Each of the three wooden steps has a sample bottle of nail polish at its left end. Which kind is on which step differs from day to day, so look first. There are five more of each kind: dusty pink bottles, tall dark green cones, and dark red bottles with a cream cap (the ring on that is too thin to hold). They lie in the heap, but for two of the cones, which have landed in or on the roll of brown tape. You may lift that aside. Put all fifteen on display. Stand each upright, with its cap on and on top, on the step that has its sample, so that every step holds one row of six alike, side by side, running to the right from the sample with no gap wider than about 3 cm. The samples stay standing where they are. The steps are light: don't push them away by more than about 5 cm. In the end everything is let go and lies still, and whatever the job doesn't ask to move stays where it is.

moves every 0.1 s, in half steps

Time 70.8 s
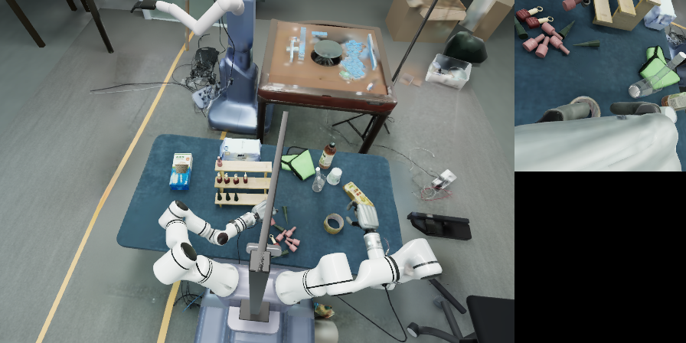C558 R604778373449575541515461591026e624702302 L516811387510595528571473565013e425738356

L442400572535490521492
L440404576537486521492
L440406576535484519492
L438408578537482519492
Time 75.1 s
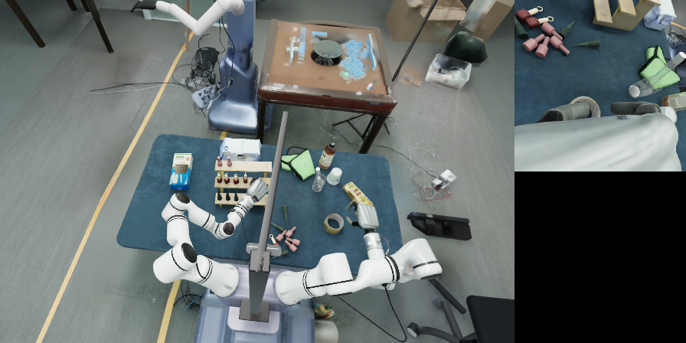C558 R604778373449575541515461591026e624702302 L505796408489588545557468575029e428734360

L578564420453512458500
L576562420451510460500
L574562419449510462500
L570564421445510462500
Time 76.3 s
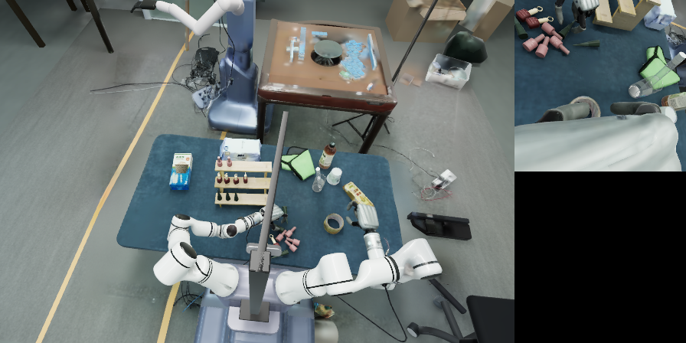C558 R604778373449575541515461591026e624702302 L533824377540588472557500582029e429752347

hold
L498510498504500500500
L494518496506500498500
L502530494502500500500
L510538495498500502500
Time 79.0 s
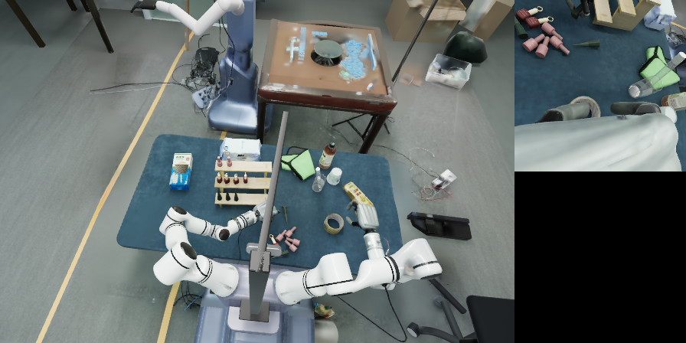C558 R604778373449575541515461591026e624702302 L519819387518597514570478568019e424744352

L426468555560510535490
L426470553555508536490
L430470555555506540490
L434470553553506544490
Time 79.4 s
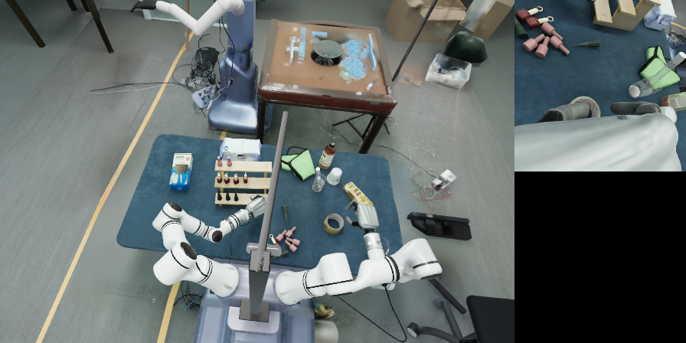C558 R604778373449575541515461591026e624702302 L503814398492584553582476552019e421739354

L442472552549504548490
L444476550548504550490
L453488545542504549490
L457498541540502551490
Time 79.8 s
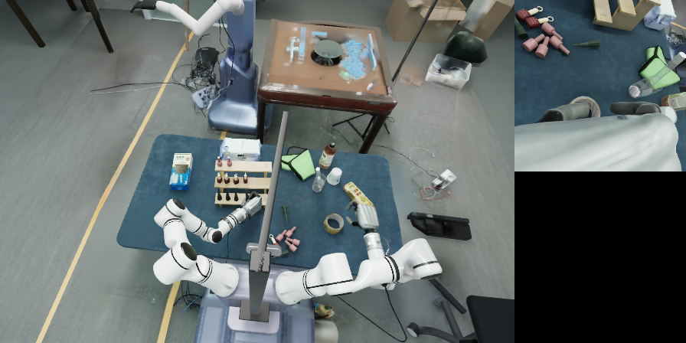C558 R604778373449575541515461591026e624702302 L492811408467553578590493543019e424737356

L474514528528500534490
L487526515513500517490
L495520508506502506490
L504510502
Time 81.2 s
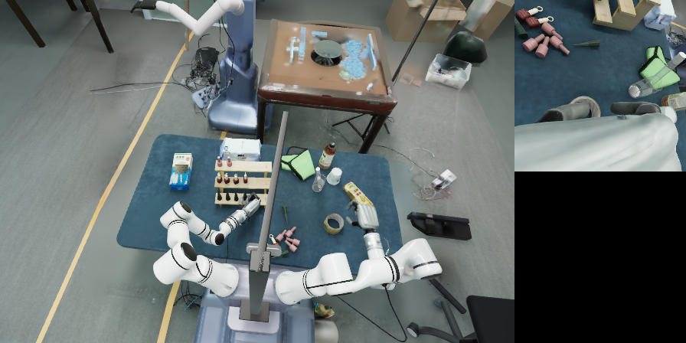C558 R604778373449575541515461591026e624702302 L489815411462541583591500542019e428741355

hold
L500502498
L498506496
L500508496
L500508498
L500508500
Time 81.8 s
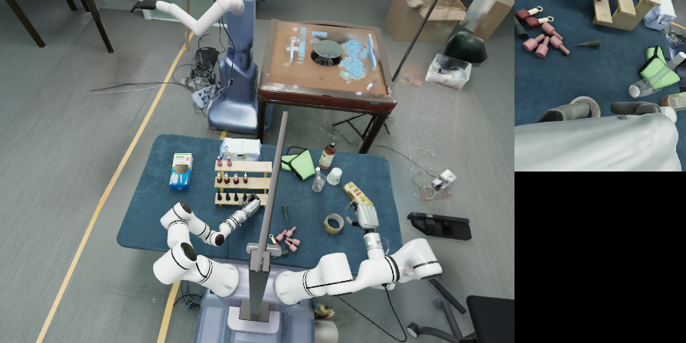C558 R604778373449575541515461591026e624702302 L489816411462541583591500542019e428742355

L500508500
L500508498
L500510498
L500510498
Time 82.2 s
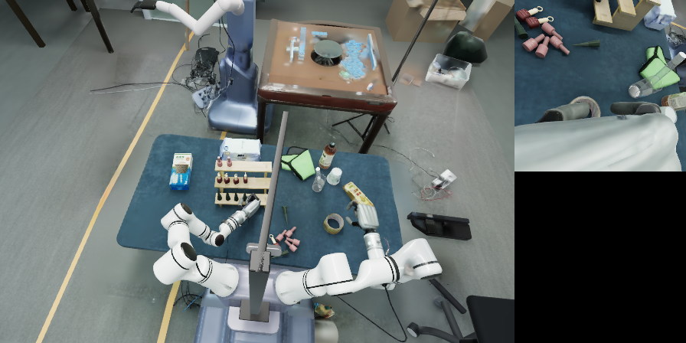C558 R604778373449575541515461591026e624702302 L488817411462541583591500542019e428743355

L502508498
L500500500
hold
hold
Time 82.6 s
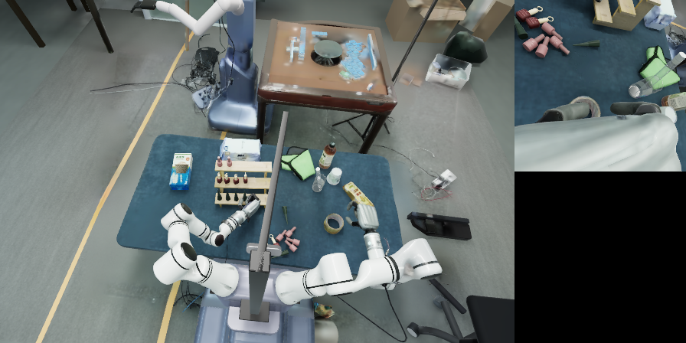C558 R604778373449575541515461591026e624702302 L488817411462541583591500542019e428743355

hold
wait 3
L502500500502500500517
L502500500502500500517
L500500500500500500513
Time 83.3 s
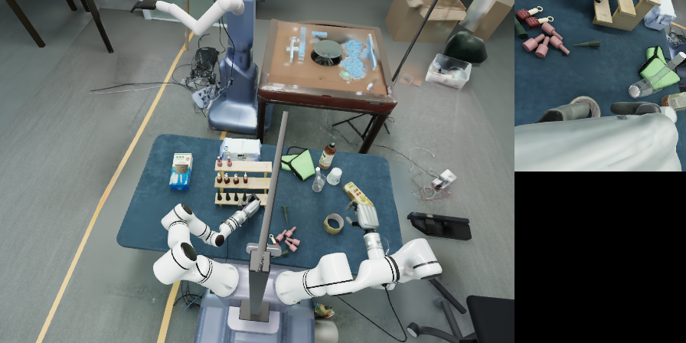C558 R604778373449575541515461591027e624702302 L489817411462540583591500542026e429743354

hold
hold
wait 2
R490502499500500500507 L505494492
R478506496498502502507 L507486486
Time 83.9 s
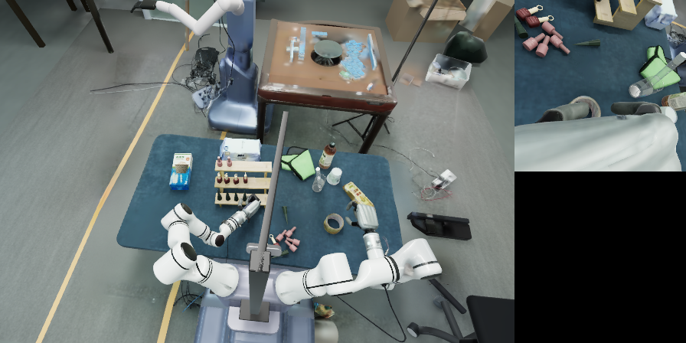C558 R603778373449576541515461591029e624702303 L489817410462541583591500541026e428742355

R446526492481502511505 L508456473497500486500
R421542490467504518500 L505430462494498471500
R403566485460500521500 L485418463488494451500
R399582482460500523500 L464418469483490435500
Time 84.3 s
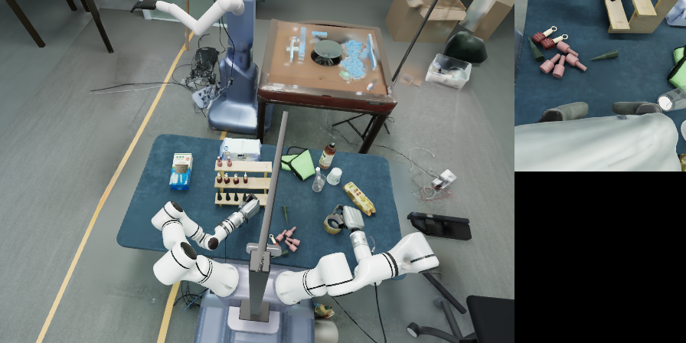C558 R588788371442577525520484597030e623703308 L489804402474557578587479545026e418737353

R399596476460500523500 L434414477481484436500
R399598476462500523500 L420414474478482442500
R402598471458502519500 L403418479478478448500
R402596469455502517500 L395424478476476452500
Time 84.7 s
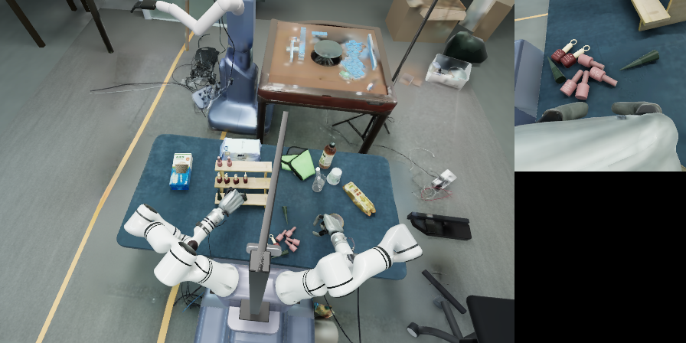C558 R569809365432573504522515596030e619713319 L473788397493577563565455562026e400726345

R410584469457504515500 L389428480475476458500
R422576472459506511500 L385432481477474460500
R451554482475504506500 L385436481477472458500
R471534490490500503500 L385438481475470454500
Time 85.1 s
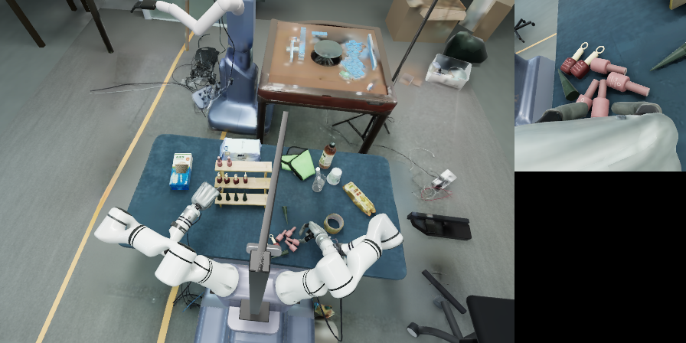C558 R557822360427568491523537590030e612720330 L451774392511588547535452581026e388708333

R492516495 L393440482478468450500
R496506498 L401442483482466446500
L417444480488468445500
L429448481492470447500
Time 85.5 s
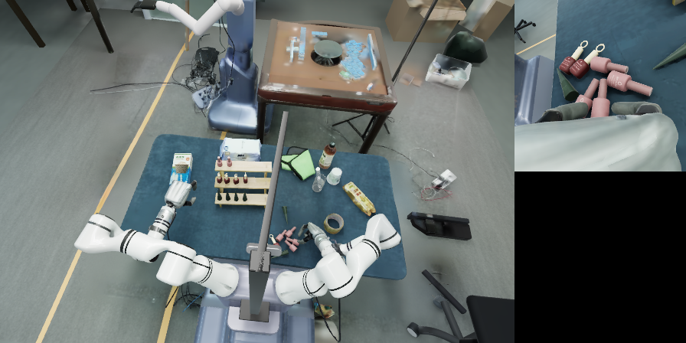C558 R556823360427567490523538590030e611722330 L433763389538583541496457590026e384696322

L453462484497482466500
L471474490499490486500
L488486493
L496494498
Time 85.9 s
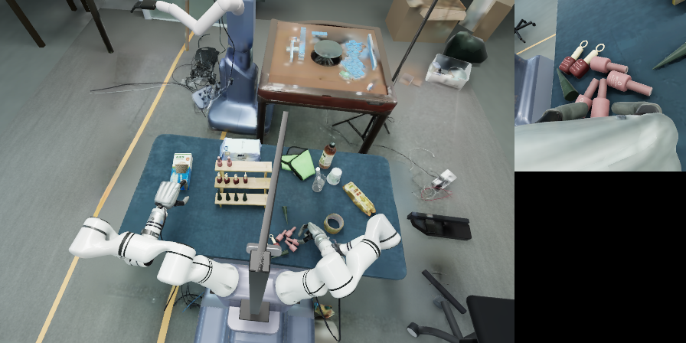C558 R556823360427567490523538590030e611722330 L428758387544579543485459590026e384693318

hold
hold
R494510496
R490520493
R489526491
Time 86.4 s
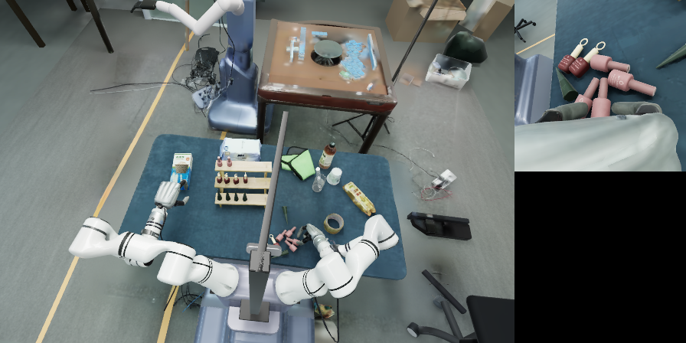C558 R554826359427567490523538590030e610725330 L428758387544579543485459590026e384692318

R489528491
R490522493
R494514496
R500508500500500498467
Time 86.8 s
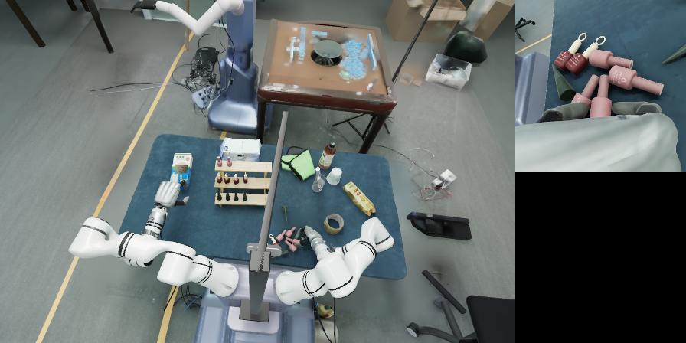C558 R553830358427568490523538590027e609729330 L428758387544579543485459590026e384692318

R500506500500500500467
R502504500500502500481
R502504498500502500481
R502504496500500500481
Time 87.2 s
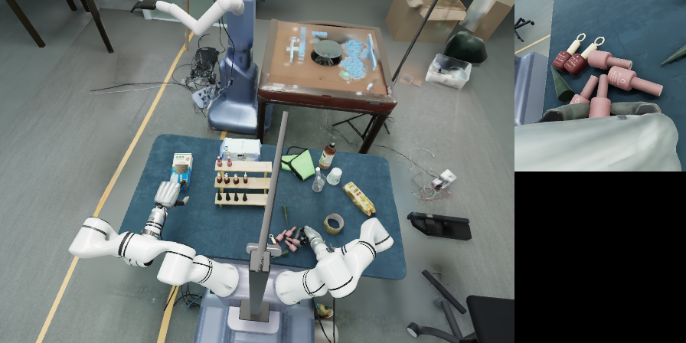C558 R552830358427567490523537590024e609730330 L428758387544579543485459590026e384692318

R502504496
R502504496
R504504496
R504504496
R504504496
R504504496
R504502496
R502492498
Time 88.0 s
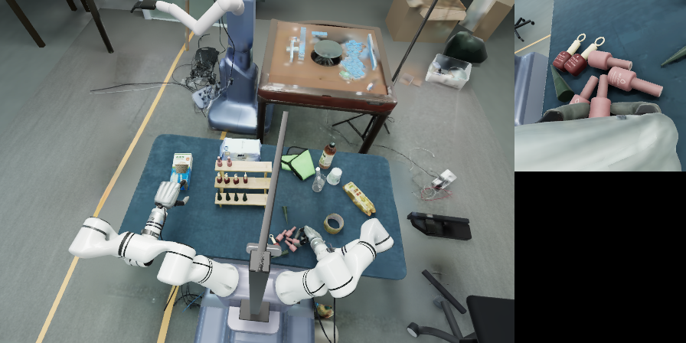C558 R553830358427567490522537590024e609729330 L428758387544579543485459590026e384692318

R500482500500500500490
R504458522508490501490
R513440543516480501490
R530456582528470498490
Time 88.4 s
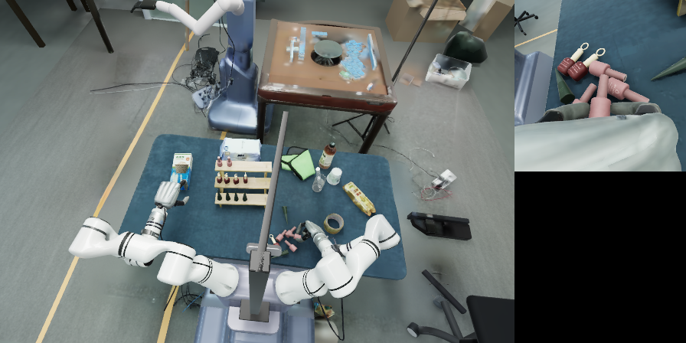C558 R554822364427568488514531594024e611722330 L428758387544579543485459590026e384692318

R538482605532462496490
R549500620537458491490
R549506618537460489490
R538524587529468488490
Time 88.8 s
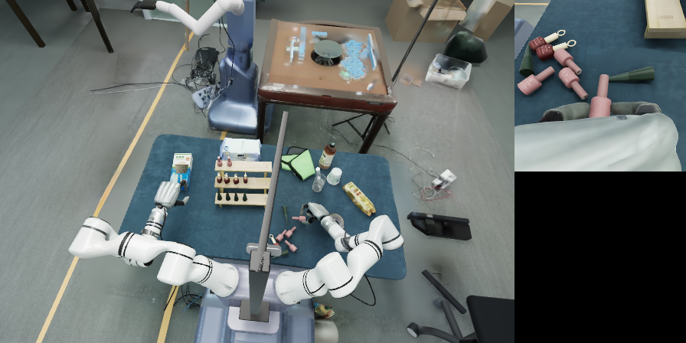C558 R562821387433573488489507599024e612722328 L428758387544579543485459590026e384692318

R524538558523472490490
R510542525512484495490
R507538509506492494490
R500524500
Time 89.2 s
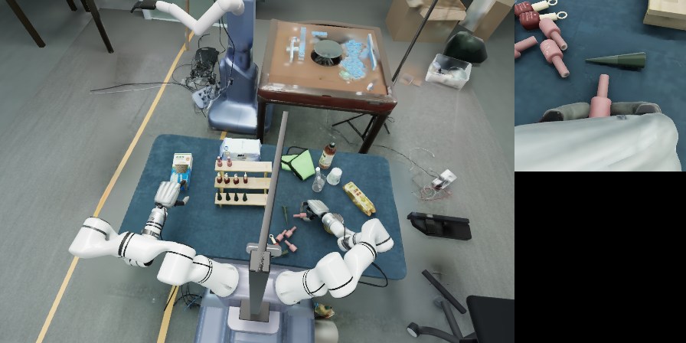C558 R564829392437577487480500598024e609730329 L428758387544579543485459590027e384692318

R500514500
R500504500
hold
hold
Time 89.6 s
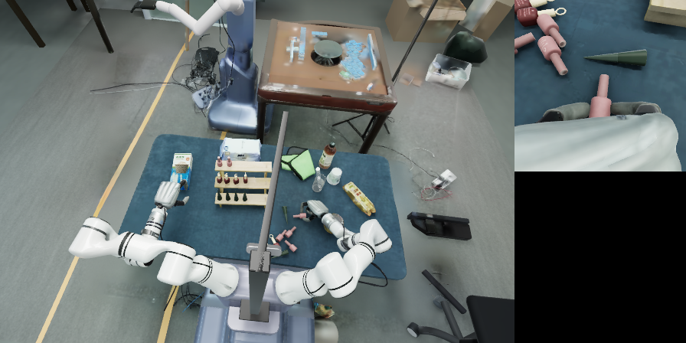C558 R564830393437577487479500598024e608732329 L428758387544579543485459590027e384692318

hold
R500500498500500500522
R500500498500500500522
R500500498498500500517
R500500500500500500505
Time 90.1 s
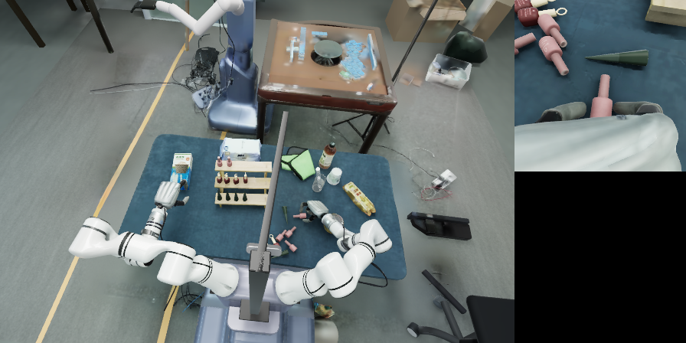C558 R564830392437577487479500598035e608732329 L428758387544579543485459590027e384692318

hold
hold
hold
R502490500 L508510499
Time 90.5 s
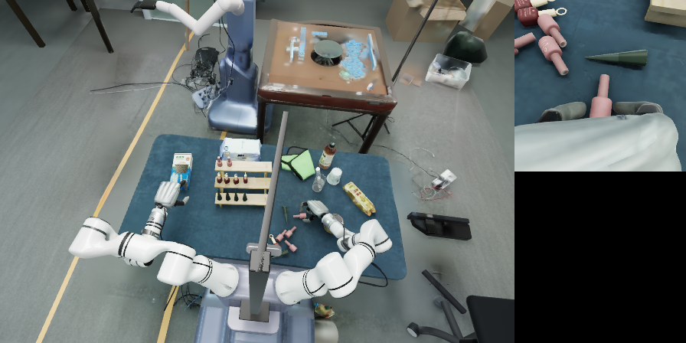C558 R564830392437577487479500598035e609731329 L428758387544579543485459590027e384694319

R506478500 L516518499
R524444496504504500500 L542544497498508502500
R539418491508508501500 L562568497496512504500
R566402479518518501493 L587586496491524507500
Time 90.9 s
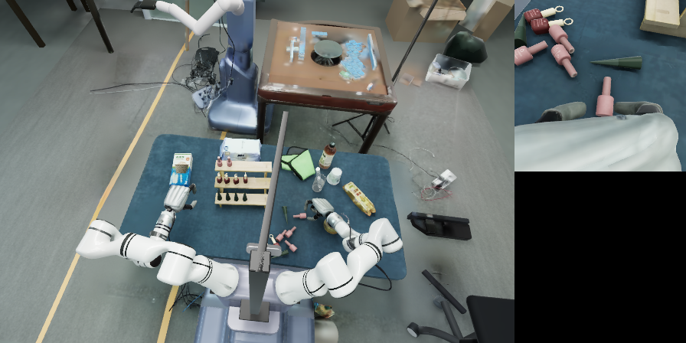C558 R570818391437578493482495598035e614722325 L437768386544581539492461592027e383703322

R583398466526524500493 L600592498487534509500
R592400457528530498500 L609590496485538511500
R589398459528530498500 L613586494483540511500
R587396458528530498500 L619576491483538509500
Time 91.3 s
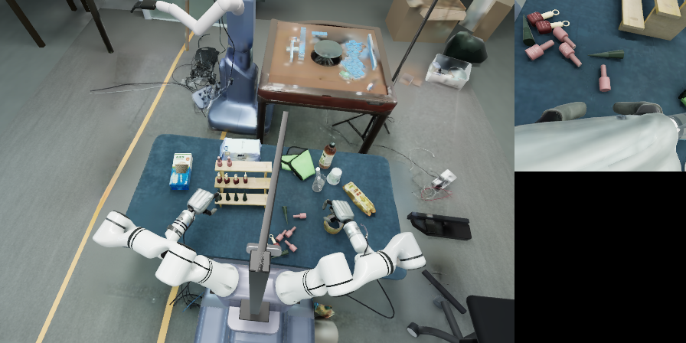C558 R587798383440578519500476597034e623713309 L459786385545587518519471594027e388713333

R588394456529530494500 L621568491485536509500
R575404458522526496500 L628558484485534509500
R567414461518522495500 L630552480485532509500
R546442473510512497500 L633546470485530507500
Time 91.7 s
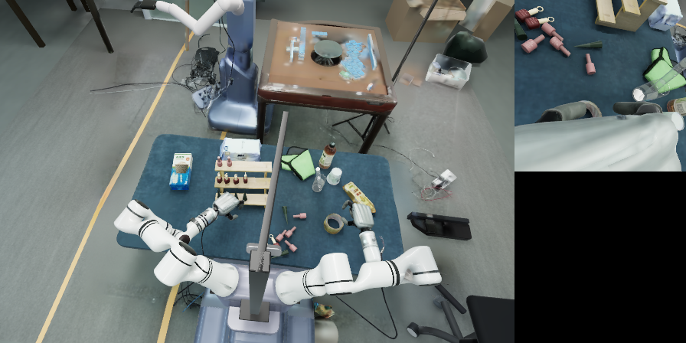C558 R602780375448575540515462591034e625705297 L484797382541591499542482589027e399719347

R527466482504504498500 L631544468487528507500
R511486491 L629540460489526507500
R504496496 L628538455491524509500
L626540447491524509500
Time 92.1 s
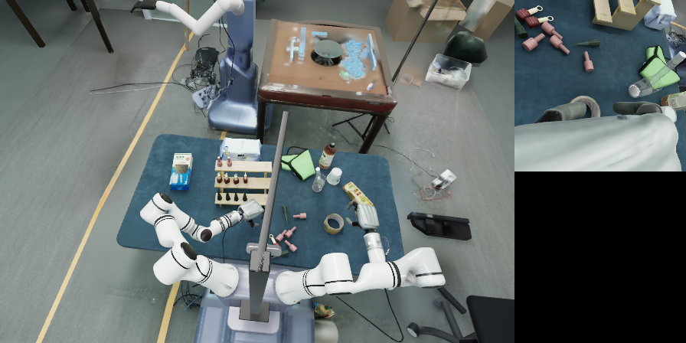C558 R604778373449575541515461591034e625702296 L510806374534593487559490580027e417727357

L625542443493526510500
L621548439495528512500
L619550437497528514500
L601554441499524512500
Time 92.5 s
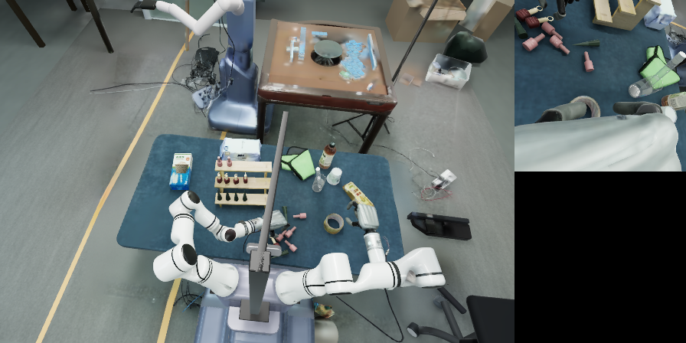C558 R604778373449575541515461591034e625702296 L534815363523595479573497568027e438732362

L586556444501520510500
L551546464502510506500
L528532478500506502500
L508516497e518504495
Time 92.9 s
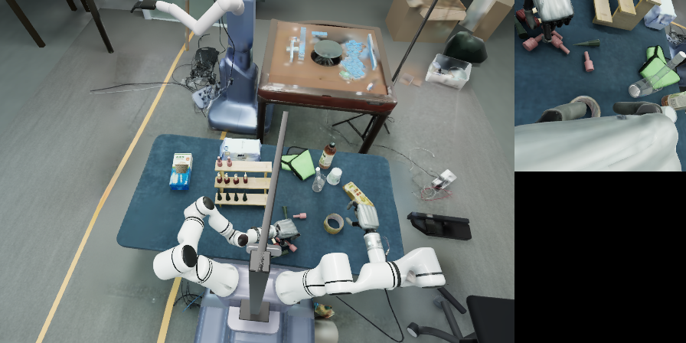C558 R604778373449575541515461591034e625702296 L543823357518596478578500563027e450737360

L502506498e512496501
hold
hold
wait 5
L500512498
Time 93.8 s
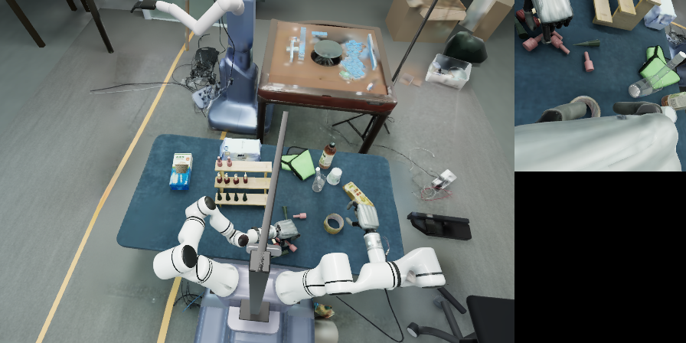C558 R604778373449575541515461591034e625702296 L544824357517596479578499562027e451738360

L500524498
L500534494
L503536492
L501526492
